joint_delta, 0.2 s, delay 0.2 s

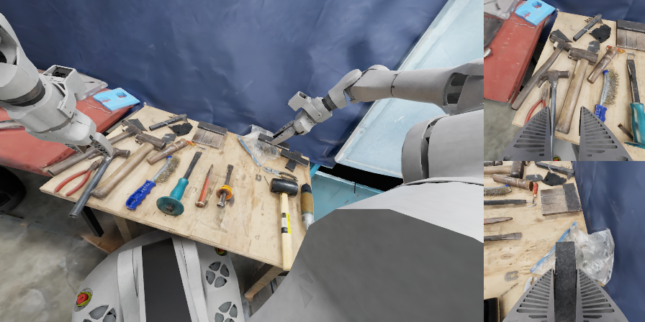R joints 60 -79 -157 -73 53 -11 53, 379 -506 109, 34 32 -88, 74 -68 3, 38. L joints -57 48 137 -125 -142 24 41, 362 110 155, 39 -15 -91, -37 -93 0, 55. Base. Head -27 47. Camera -114 -3 577, 58 -44 -68, -40 -89 23

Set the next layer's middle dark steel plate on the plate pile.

R517473490519482510517462 L500500500500500500500501 B500500500
